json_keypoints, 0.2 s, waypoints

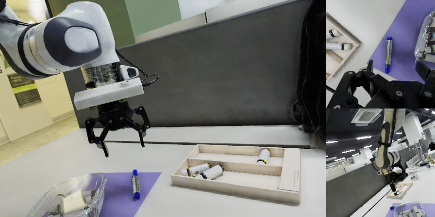R 539 39 120, 0 -1 -100, -64 77 -1, 83. Camera 162 -339 332, 82 52 -23, 48 -85 -22
{"arm": {"points": [538.7, 40.0, 239.8, 571.6, -0.6, 120.1, 506.3, 78.8, 119.4]}}

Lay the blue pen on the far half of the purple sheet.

{"done": true}
